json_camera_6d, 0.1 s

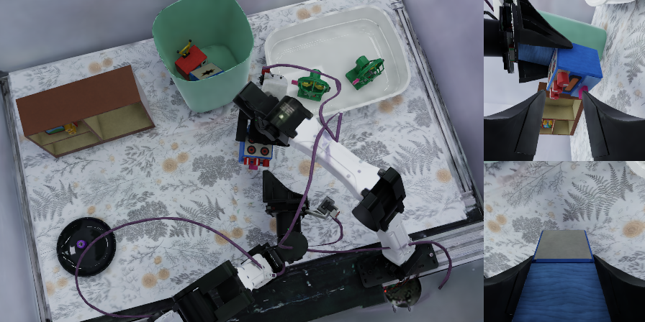R 40 -59 1273, -12 -7 99, 99 11 13, 72. L 70 40 1258, -3 -97 25, 18 24 95, 46. Camera 1387, 0 -23 -97
{"right": {"position": [0.040, -0.059, 1.273], "rotation": [0.117, -0.992, -0.054, 0.985, 0.109, 0.131], "gripper": 0.072}, "left": {"position": [0.070, 0.040, 1.258], "rotation": [0.983, -0.069, -0.169, 0.181, 0.237, 0.955], "gripper": 0.046}}

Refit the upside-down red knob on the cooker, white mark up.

{"right": {"position": [0.040, -0.058, 1.277], "rotation": [0.107, -0.993, -0.054, 0.987, 0.100, 0.123], "gripper": 0.031}, "left": {"position": [0.063, 0.041, 1.263], "rotation": [0.996, 0.059, 0.068, -0.080, 0.217, 0.973], "gripper": 0.046}}
